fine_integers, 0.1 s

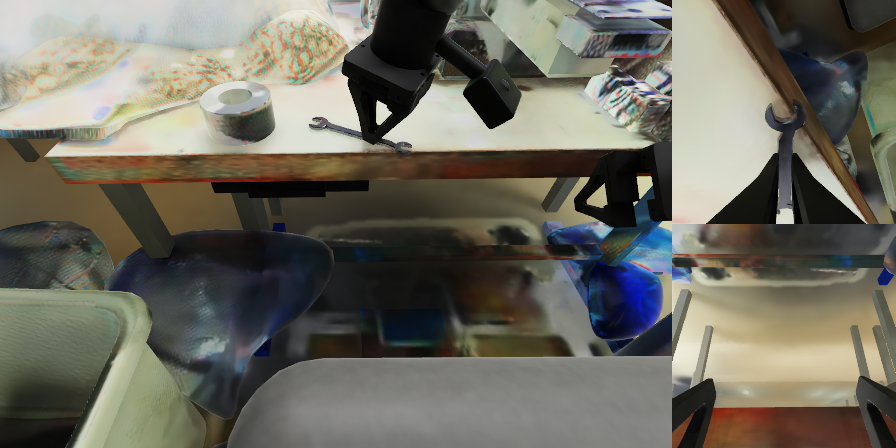R 318 -245 -38, 57 1 -82, -2 100 0, 89. L 381 25 13, 14 19 -97, -87 49 -3, 8. Base. Camera 60 64 214, 68 1 -74, 0 -100 -2
31831,-24475,-3786,-273,25381,32,8893,38095,2536,1318,-14821,25156,1414,804,0,0,0

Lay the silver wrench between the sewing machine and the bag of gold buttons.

31818,-24454,-3784,-278,25385,45,8893,37942,2653,1497,-14907,25166,1576,0,-10,0,0
